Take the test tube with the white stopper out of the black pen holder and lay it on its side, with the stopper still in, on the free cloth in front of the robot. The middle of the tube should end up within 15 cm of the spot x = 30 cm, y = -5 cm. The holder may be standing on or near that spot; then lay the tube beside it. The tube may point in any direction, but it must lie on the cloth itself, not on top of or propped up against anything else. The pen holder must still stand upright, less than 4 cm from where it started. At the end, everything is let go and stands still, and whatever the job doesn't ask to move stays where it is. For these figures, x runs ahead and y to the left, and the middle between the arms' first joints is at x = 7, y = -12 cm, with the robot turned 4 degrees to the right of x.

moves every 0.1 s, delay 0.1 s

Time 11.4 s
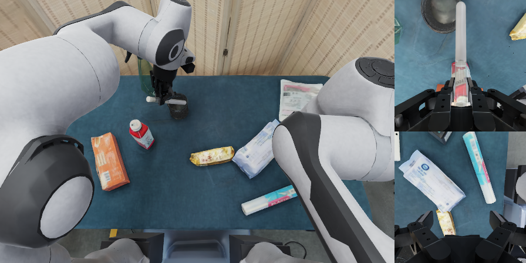C567 R561644294497600497495497400085e557557178 L466665349473593474558494418017e442563261

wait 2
L506497493500504497490
L511494484500509494490
L518496473500514491490
L520497463500518490490
L519500456501520490490
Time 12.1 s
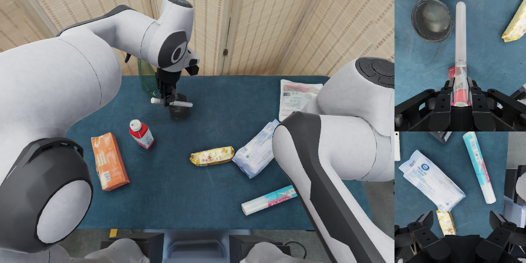C567 R561644294497600497495497400085e557557178 L473666345478594475547488413017e442561258

L517502452501520489490
L513504450501520489490
L510506449502520489490
L505508449502520489490
L503508448502520489490
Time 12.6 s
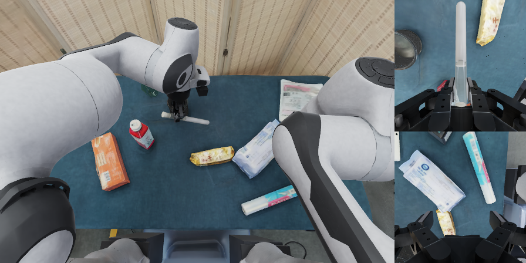C567 R561644294497600497495497400085e557557178 L482670331489597479520481404017e442556247

L499508447502520490490
L497508447502520490490
L495508447502520490490
L493508447503520489490
L492508447503520489490
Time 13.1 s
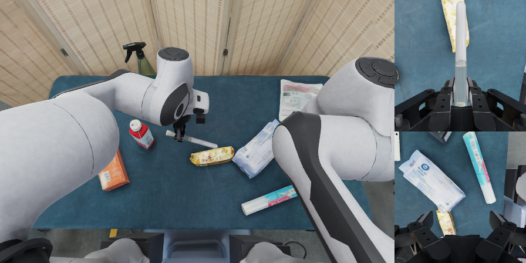C567 R561644294497600497495497400085e557557178 L485675314500598479491479403017e442552234

L492508447503520489490
L492509447503520489490
L493510448503520489490
L493514450503520489490
L493518452503520489490
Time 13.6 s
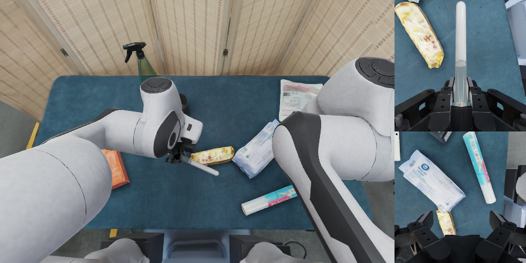C567 R561644294497600497495497400085e557557178 L485681297510597478464483408017e441550223

L493524457503520489490
L494528461503520488490
L495534468502520488490
L495538474501520488490
L497543481501519489490
